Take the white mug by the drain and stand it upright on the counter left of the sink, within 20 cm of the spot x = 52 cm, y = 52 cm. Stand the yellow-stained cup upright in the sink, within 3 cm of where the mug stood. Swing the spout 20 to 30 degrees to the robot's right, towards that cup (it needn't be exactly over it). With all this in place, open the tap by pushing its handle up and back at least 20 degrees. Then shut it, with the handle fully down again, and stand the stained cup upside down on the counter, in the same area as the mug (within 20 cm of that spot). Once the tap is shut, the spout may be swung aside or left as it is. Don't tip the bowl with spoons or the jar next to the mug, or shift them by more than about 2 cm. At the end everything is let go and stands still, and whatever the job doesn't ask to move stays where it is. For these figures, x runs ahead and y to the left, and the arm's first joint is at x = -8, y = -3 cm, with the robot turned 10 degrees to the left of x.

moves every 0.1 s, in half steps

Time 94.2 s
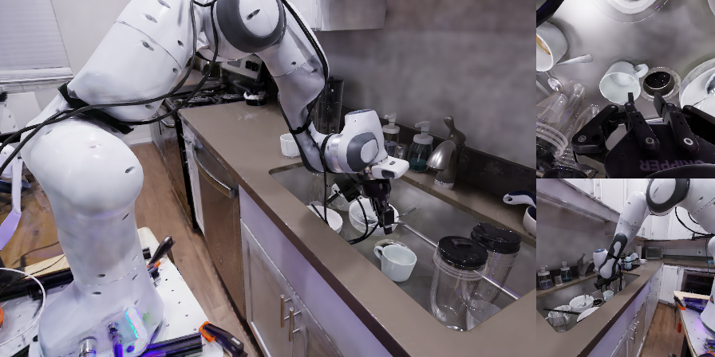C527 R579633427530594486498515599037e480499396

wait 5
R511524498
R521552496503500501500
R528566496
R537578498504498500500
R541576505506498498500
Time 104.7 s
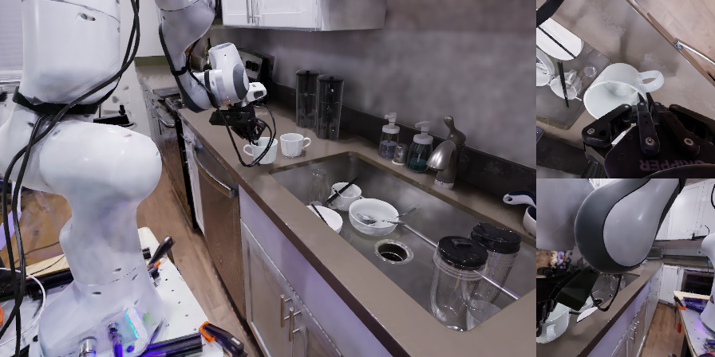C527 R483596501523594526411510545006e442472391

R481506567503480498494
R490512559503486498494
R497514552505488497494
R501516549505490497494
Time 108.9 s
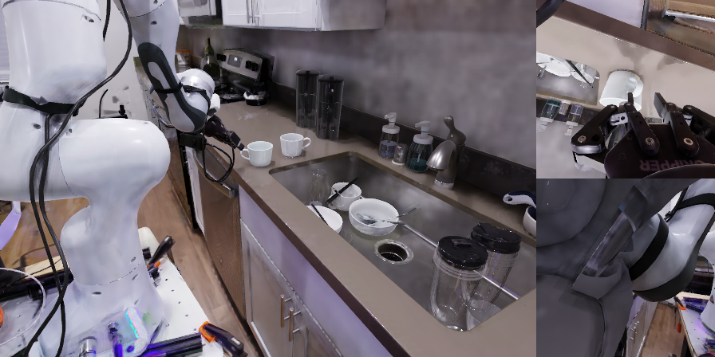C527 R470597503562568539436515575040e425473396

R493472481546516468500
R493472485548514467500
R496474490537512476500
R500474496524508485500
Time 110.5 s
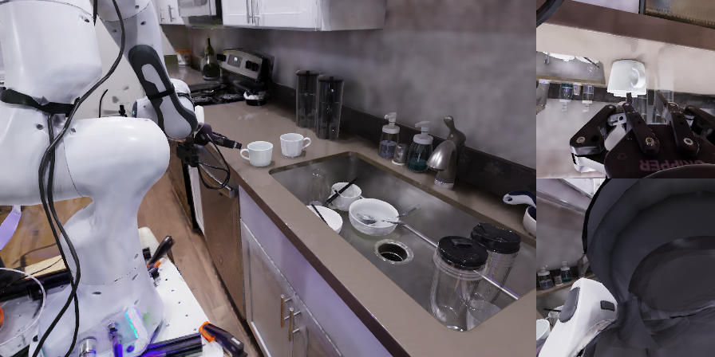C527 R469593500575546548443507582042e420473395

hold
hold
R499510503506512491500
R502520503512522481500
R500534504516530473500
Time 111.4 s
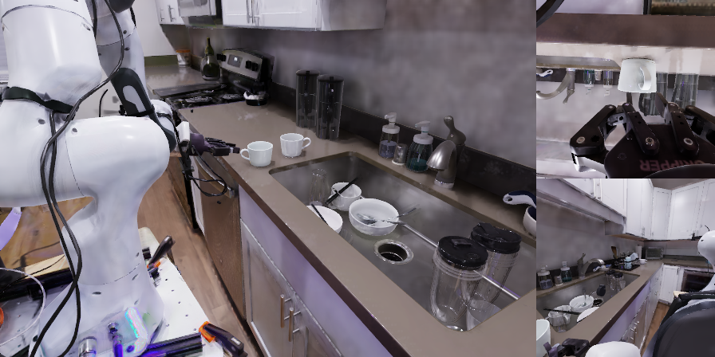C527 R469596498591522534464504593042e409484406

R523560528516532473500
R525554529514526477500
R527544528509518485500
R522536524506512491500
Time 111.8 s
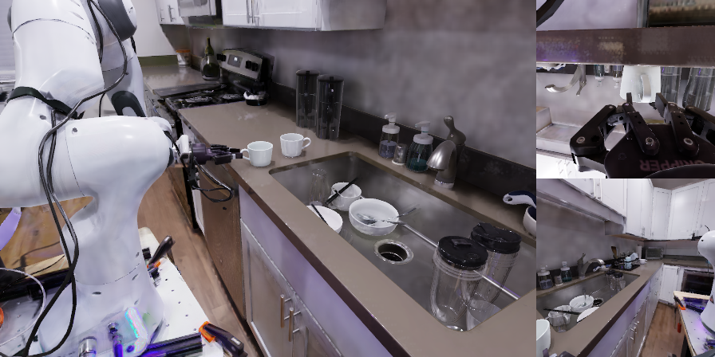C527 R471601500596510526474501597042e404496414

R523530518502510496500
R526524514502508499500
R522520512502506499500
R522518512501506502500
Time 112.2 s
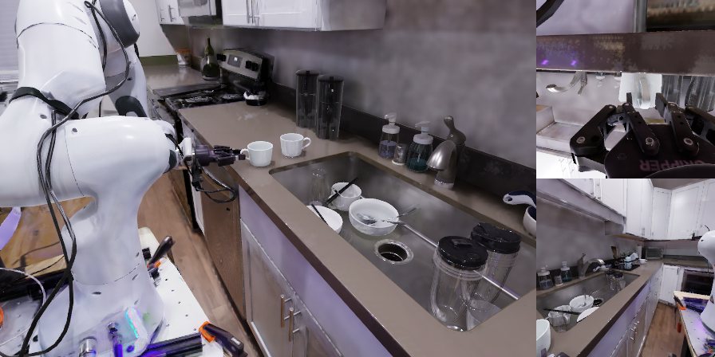C527 R474602502597508524476501597042e404499417

R522520512
R519520512
R514520510
R511522510
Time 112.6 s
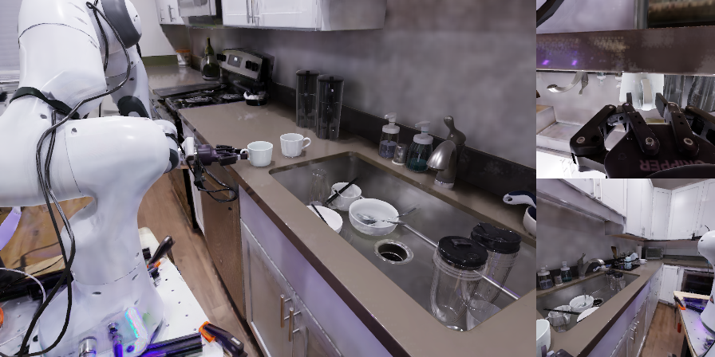C527 R476602502597508523477500597042e405499417

R506522510
R506522510
R506522510
R505522508
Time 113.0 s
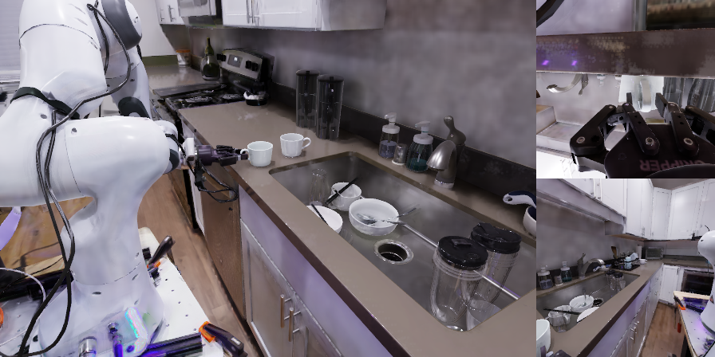C527 R476603502597507523477500597042e405500418

R504518507
R503512505
R501506502
hold
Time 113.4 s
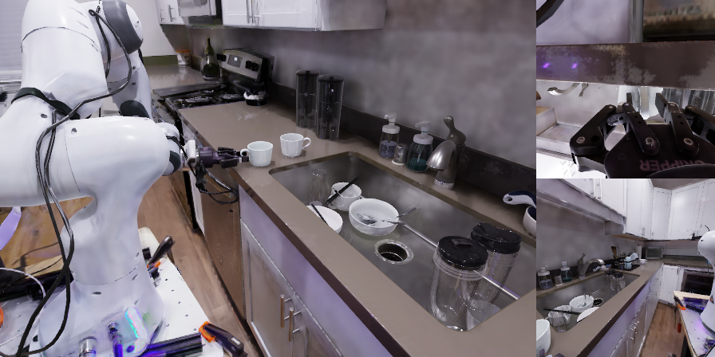C527 R477605503597508522478500598042e404502419

hold
R499496498497500499460
R499496498497500499460
R499496498497500499462
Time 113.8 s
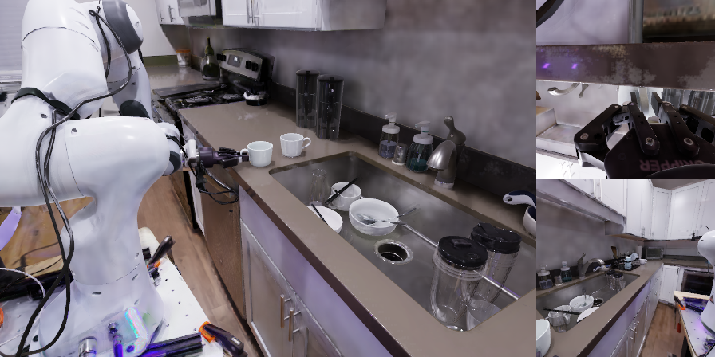C527 R477605503597508522478500598024e404502419

R499496498500500500471
R499496498500500500481
R499496498500500500487
R499496498500500500487
R499496498500500500487
R499496498
R499496498
R499496498
R499496498
R497472499501500494490
R496446500502500489490
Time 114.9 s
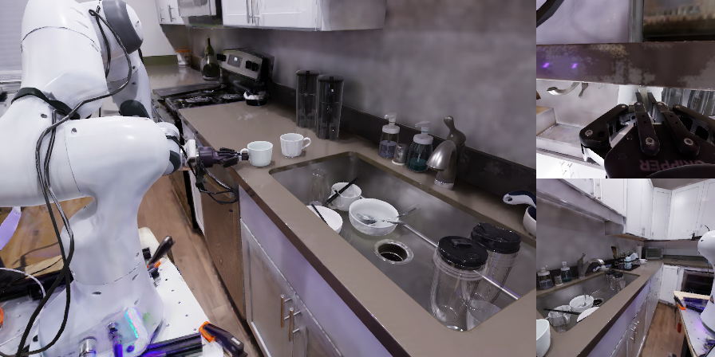C527 R477605503597508522478500598014e405502419

R494422502503500486490
R493404500504500481490
R495422496461498472490
R496448493415496466490
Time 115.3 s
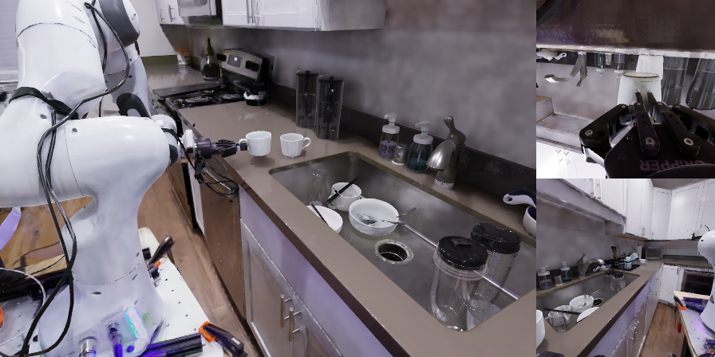C527 R476596505598504521478511597014e404499416

R499470491380494460490
R500480493364494458490
R498482494358494455490
R498480497356494456490
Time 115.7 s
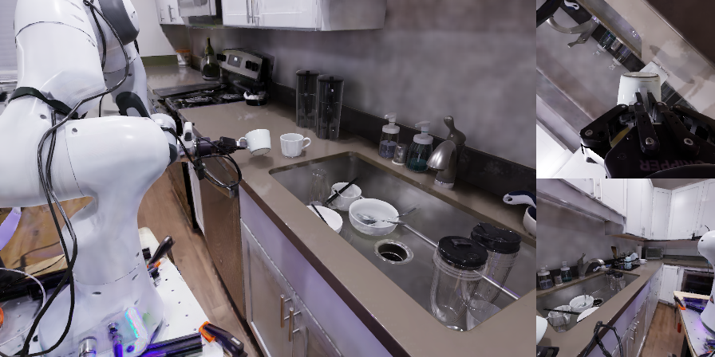C527 R476594504598503522483572567014e404498416

R497480499353494456490
R497482499353494456490
R499482498352494457490
R502484499352494457490
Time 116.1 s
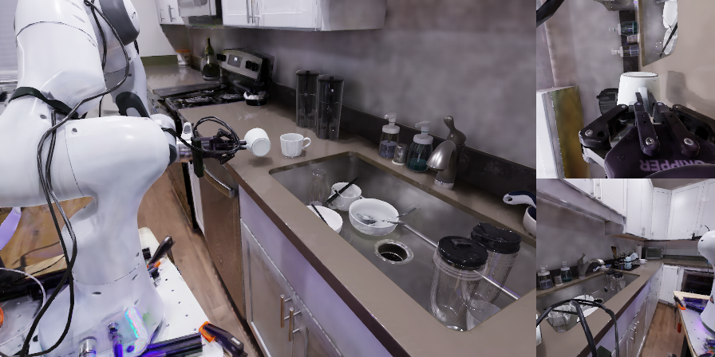C527 R475595505597502523499600498014e405498416

R502482499352496457490
R502482499352496457490
R499482498350496458490
R500482500350494458490
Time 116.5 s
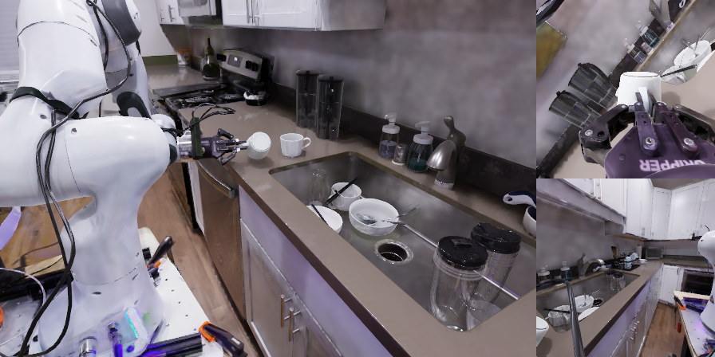C527 R475595504597502524515570430014e406497416

R500482500350494458490
R500482500350494458490
R499498498395496462490
R496516500440498469490
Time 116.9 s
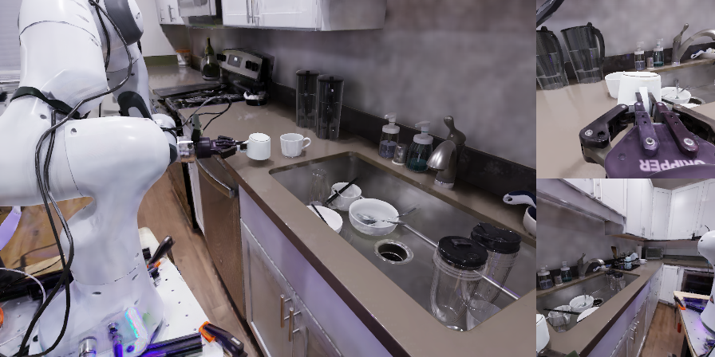C527 R475595504597503524524509403014e406498416

R497516502476498477490
R496526505493498481490
R498528511502498480490
R496526517504498481490
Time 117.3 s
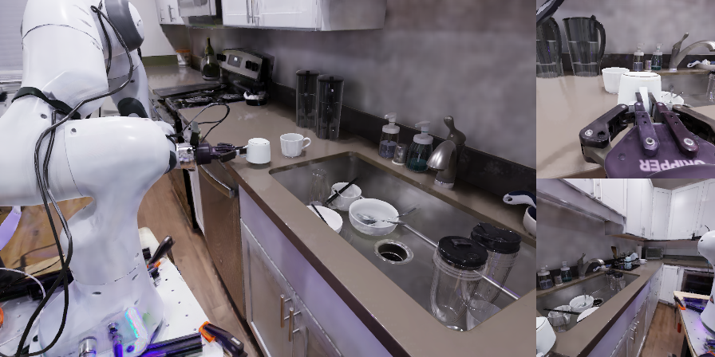C527 R475600503597500524524498403014e405501418

R497518518505496482490
R497516518508496486490
R496514517509496487490
R496512517510498486490
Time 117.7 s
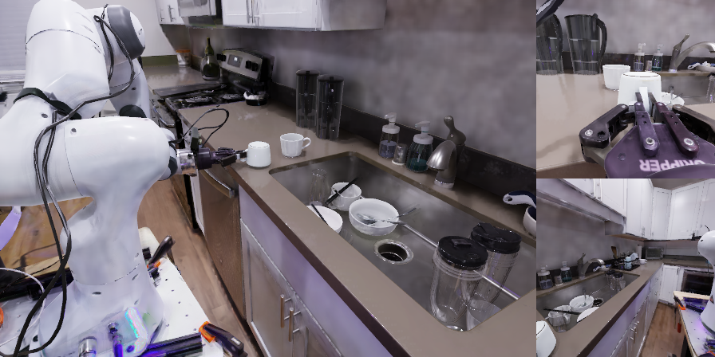C527 R475603503597498524524497403014e404505420

R495510515510498486490
R497512514511498488490
R498514511511498491490
R499510510511498491490
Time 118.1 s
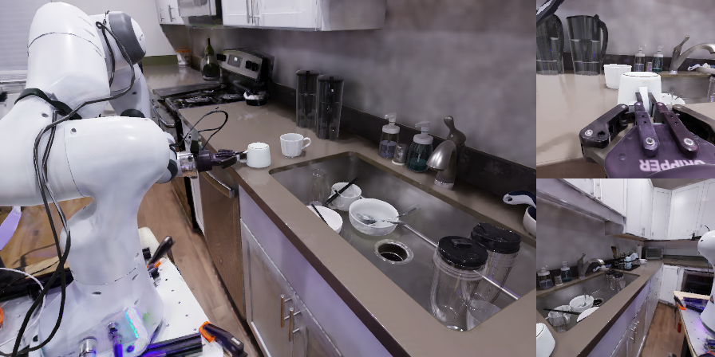C527 R475604504597496524524496403014e404508421

R498510508510498494490
R498508508510498494490
R498508508510498494490
R498508508510498494490
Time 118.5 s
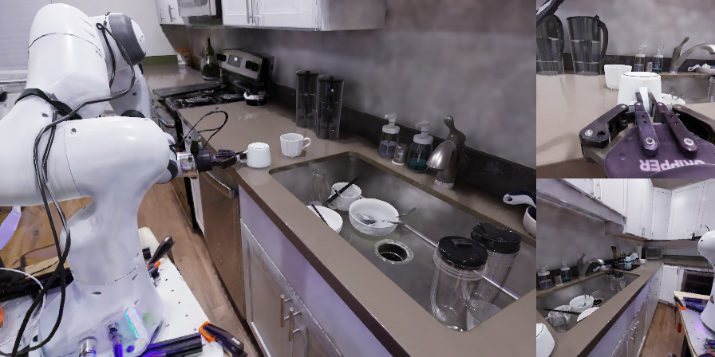C527 R475605504597495524524496403014e404508421

R497508507510498494490
R497508507508498495490
R500506507505498497490
R500504507
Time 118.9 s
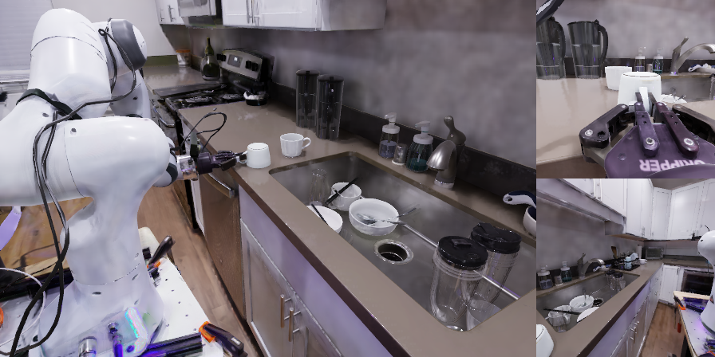C527 R474605505597492525525500403014e403511423

R500502504
hold
hold
R501502497498498501537
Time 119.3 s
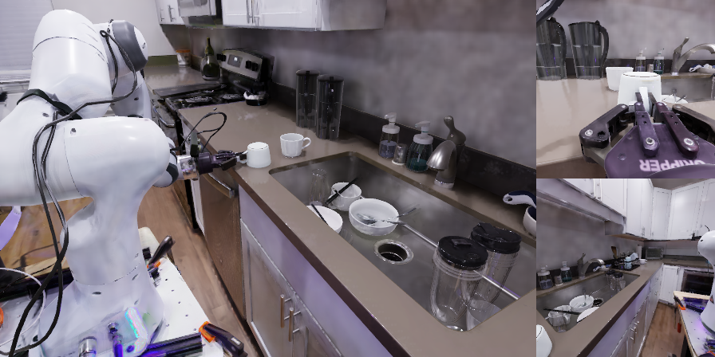C527 R475605505596491525525500403014e404511423

R501502497498498501537
R501502497498498501536
R500502496498500501526
R500502496498500501518
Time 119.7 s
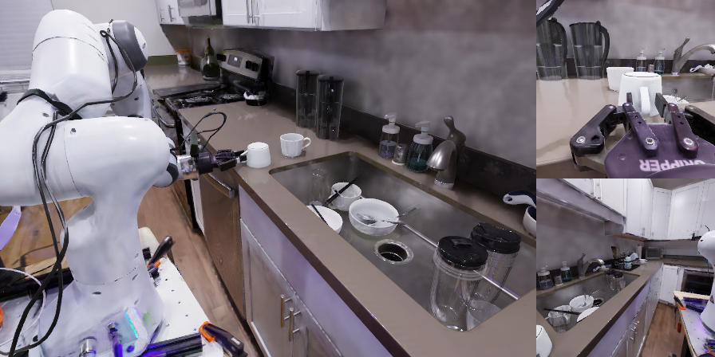C527 R474605505596491525525500403045e404511423

R501502494498500501509
R501502494
hold
hold
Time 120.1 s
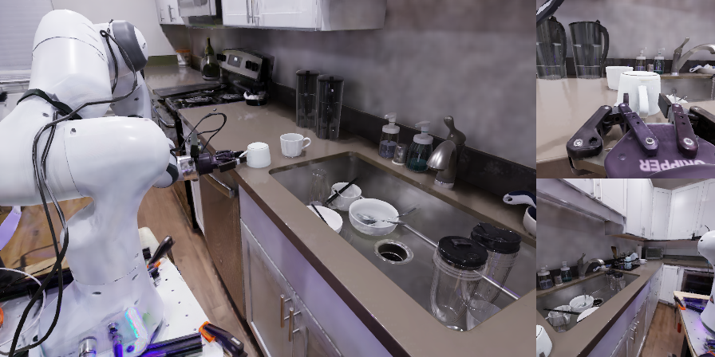C527 R475606505596491525525499403051e404511423

hold
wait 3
R473490496501500502505
R454486491501500502505
R439482486
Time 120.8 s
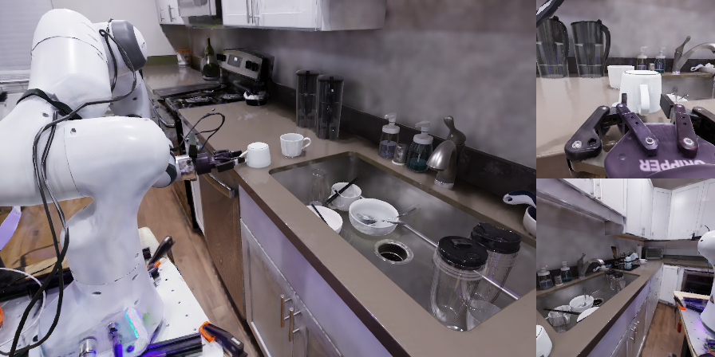C527 R473606505596492526526499403056e403511423

R446482482
R453470478501504497516
R462458477500506496516
R466452476500506496530
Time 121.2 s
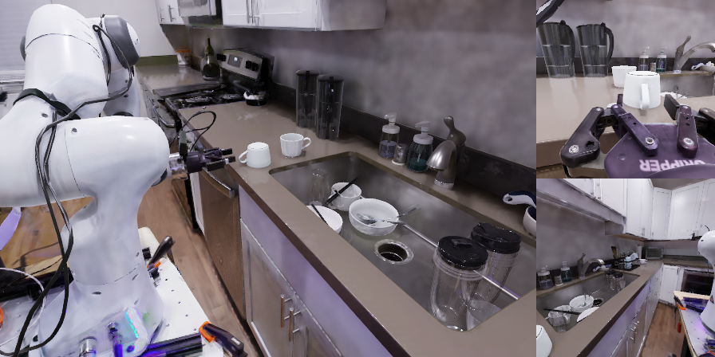C527 R465604505596493528528501404067e401509421

R469446477500506496521
R479456478497506495514
R487468480497506495505
R494480480495506496500
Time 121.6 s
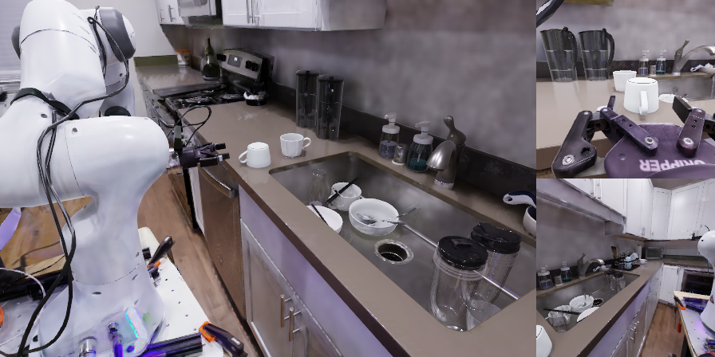C527 R462599504596493528528502404088e400505418

R497486481497506495500
R497488483497506495500
R496488486497506495500
R495488489498506497500
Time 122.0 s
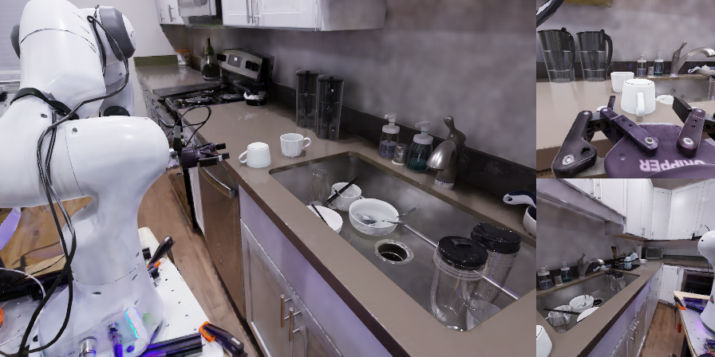C527 R462599503596492526527501404088e400504418

R496492493
R496494498
hold
hold
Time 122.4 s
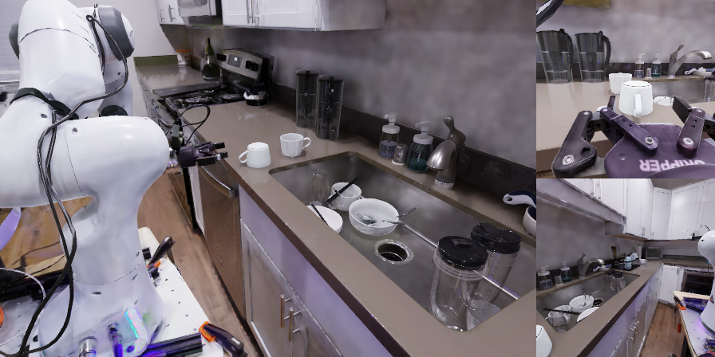C527 R461598502596492525525500403088e399504418

hold
hold
hold
hold
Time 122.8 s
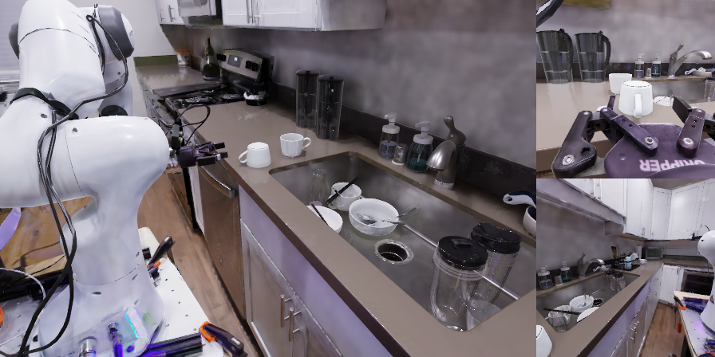C527 R461597502596492525525500403088e399504418

hold
hold
hold
hold
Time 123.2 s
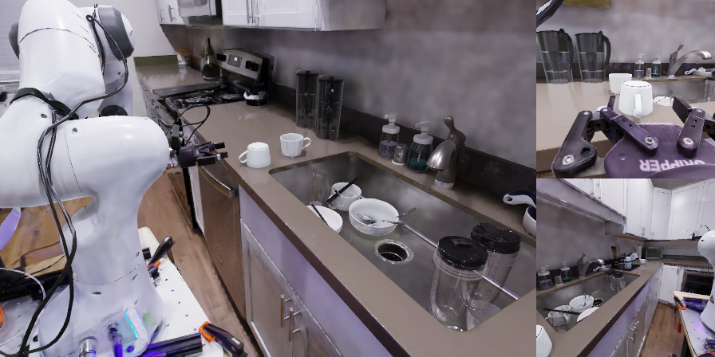C527 R461597502596492525525500403088e399504418

hold
hold
hold
hold
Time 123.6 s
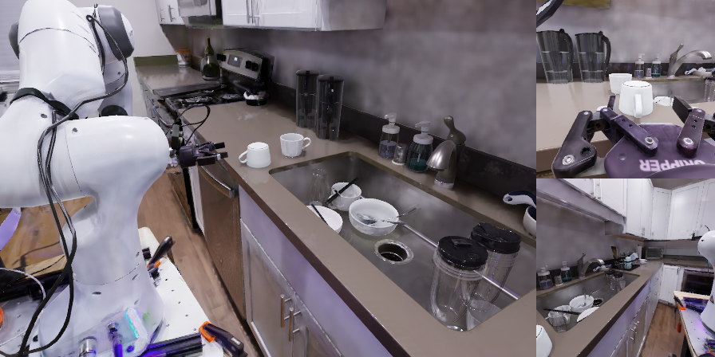C527 R461597502596492525525500403088e399504418

hold
hold
hold
hold
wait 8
done
